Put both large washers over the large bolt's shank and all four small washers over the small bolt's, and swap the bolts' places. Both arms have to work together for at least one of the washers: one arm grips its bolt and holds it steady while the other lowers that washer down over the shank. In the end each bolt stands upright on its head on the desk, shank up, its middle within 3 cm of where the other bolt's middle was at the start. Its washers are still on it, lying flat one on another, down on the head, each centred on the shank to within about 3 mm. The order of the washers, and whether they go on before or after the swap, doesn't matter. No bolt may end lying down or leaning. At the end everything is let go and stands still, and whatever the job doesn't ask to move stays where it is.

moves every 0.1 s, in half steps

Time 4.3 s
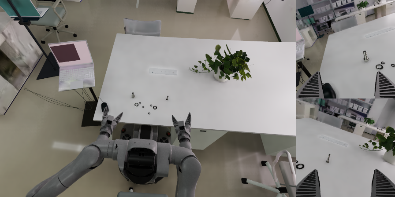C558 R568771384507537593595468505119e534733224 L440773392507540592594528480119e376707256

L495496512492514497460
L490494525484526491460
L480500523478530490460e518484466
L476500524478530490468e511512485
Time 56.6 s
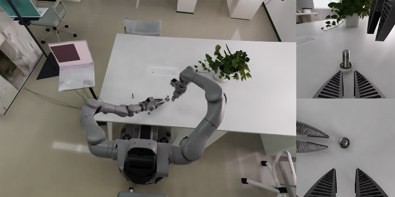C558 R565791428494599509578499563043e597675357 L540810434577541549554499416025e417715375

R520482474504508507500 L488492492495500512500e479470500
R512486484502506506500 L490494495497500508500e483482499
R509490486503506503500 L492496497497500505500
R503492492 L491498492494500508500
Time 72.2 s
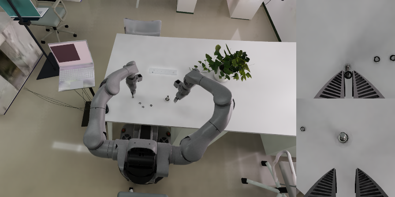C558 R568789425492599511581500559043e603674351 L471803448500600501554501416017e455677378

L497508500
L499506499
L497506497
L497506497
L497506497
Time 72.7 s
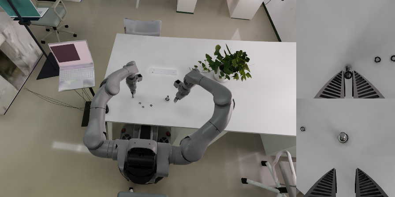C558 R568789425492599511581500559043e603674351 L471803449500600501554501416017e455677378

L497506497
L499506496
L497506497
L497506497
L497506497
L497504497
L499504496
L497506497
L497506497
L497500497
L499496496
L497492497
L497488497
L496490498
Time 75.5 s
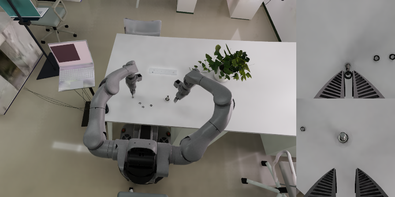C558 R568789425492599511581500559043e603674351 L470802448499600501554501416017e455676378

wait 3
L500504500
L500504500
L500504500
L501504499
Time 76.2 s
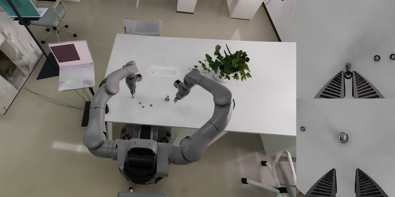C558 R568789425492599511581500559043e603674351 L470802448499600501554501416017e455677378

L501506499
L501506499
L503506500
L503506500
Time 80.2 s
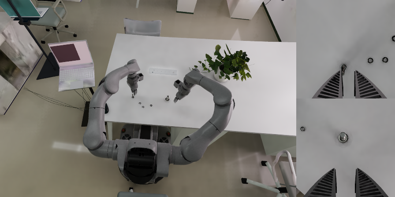C558 R568789425492599511581500559043e603674351 L475798445500600501559501420026e454673378

L544514450499476501500
L540540451497476503500
L534562454496480501500
L528566462497484500500
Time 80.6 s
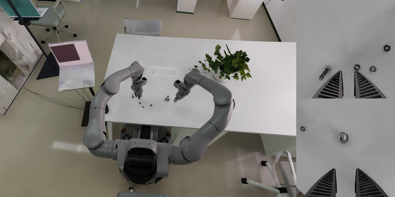C558 R568789425492599511581500559043e603674351 L483803438499600501570501429026e454675378

L522556470497488500500
L515544478499492501500
L513532488
L515524490499496499500
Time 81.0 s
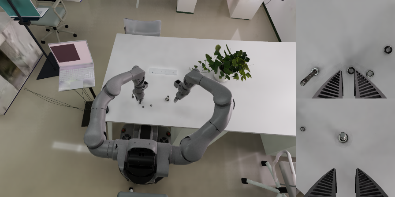C558 R568789425492599511581500559043e603674351 L486813434498600500574501433026e455681379

L510516494
L507512493e516496497
L507506496e514492495
L511494504
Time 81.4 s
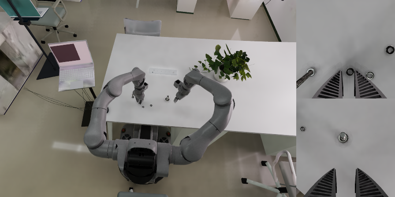C558 R568789425492599511581500559043e603674351 L486816433498600500575501434026e457682379

L510494499
L504496499
L504498499
L504498499
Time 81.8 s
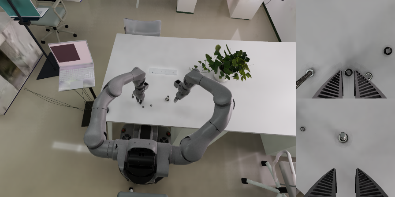C558 R568789425492599511581500559043e603674351 L487815433499600500575501434026e457682379

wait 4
L500506500
L501510499
L501512499
L499510499
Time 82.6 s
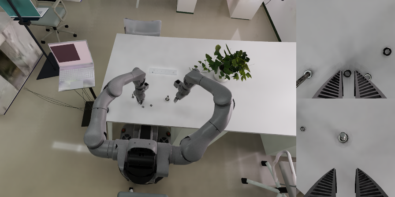C558 R568789425492599511581500559043e603674351 L488816433499600500575500434026e458682379

L497508500
L497506500
L497506500e514496495
L497506500e517494495
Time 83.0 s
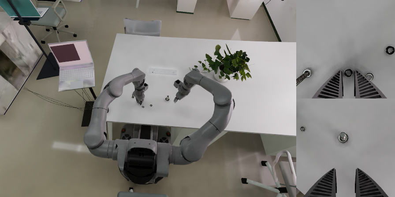C558 R568789425492599511581500559043e603674351 L487818432499600499576500434026e458683379

L507498505
L504502502
L500504500
L496506501
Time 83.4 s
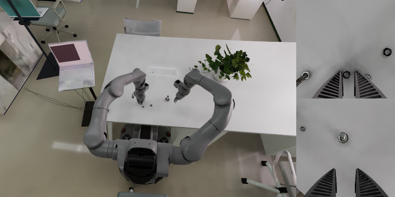C558 R568789425492599511581500559043e603674351 L488817432500600499575500434026e460682378

L494506502
L494506502501498501495
L496504504501500501495
L499502501500500500495e510498496
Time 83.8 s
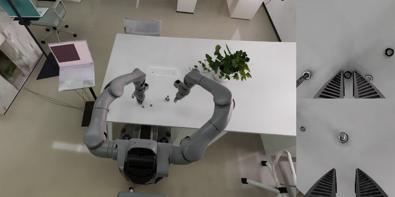C558 R568789425492599511581500559043e603674351 L488818433499600500575500434020e460683378

hold
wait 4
L499504501
L499506501
L499504501500500500495
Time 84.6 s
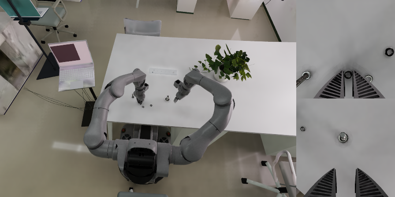C558 R568789425492599511581500559043e603674351 L488818433499600500575501434018e461683378

L500504500500500500495
L500504500500500500495
L500504500500500500495
L500504500500500500495
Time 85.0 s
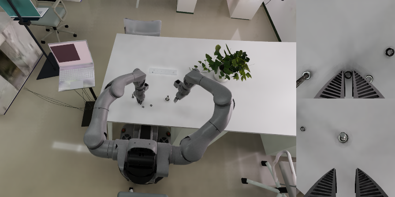C558 R568789425492599511581500559043e603674351 L487818433499600500575501434017e461683378

L500504500500500500508
hold
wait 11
L497488503
L496474504500502500500
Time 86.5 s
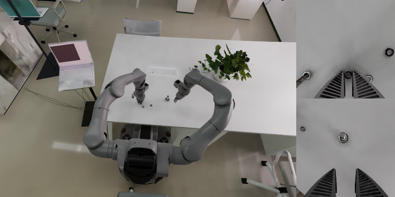C558 R568789425492599511581500559043e603674351 L488817433499600500575500434017e461682378

L487452512500506500500
L475438517500510500500
L463424530500514500500
L452416537501518501500
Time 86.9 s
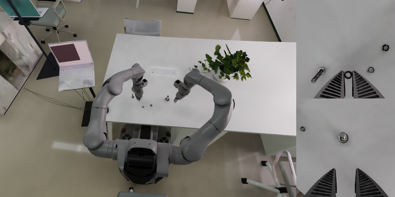C558 R568789425492599511581500559043e603674351 L483805437500600500569500428017e459675377

L449432542501520501500
L452452542500520500500
L459476541500520500500
L464490540501520499500
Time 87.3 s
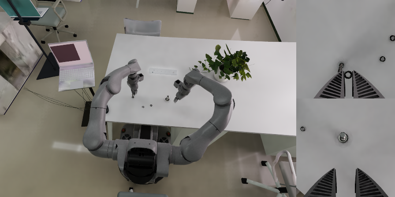C558 R568789425492599511581500559043e603674351 L473797445499600500558500419017e458672376

L476506527501514499500
L481516517500508500500
L488520508
L496520501
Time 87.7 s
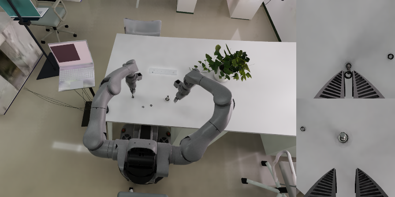C558 R568789425492599511581500559043e603674351 L470800448499600500554501416017e458675377

L499516499
L497512500
L497506500
hold
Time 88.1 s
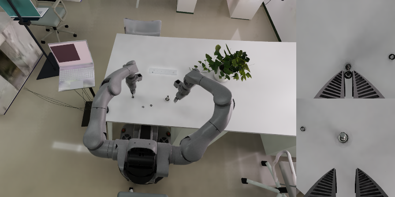C558 R568789425492599511581500559043e603674351 L470802448499600500554501416017e459677377

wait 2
L497502500
L497504497
L497504497
L500506497
